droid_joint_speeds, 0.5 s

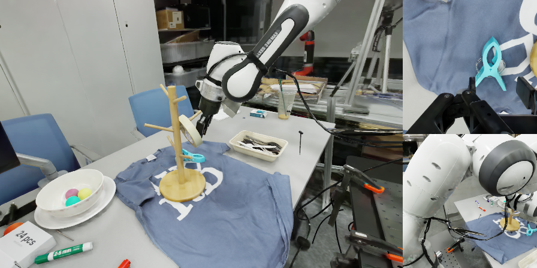R joints -34 43 25 -106 -29 160 -2, 701 -99 120, 30 4 -95, -18 98 -2, 54. Camera 344 491 470, 46 -77 -45, -87 -50 -4

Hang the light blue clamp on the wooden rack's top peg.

[-0.01, 0.00, 0.01, -0.01, -0.02, 0.00, 0.02, 0.39]
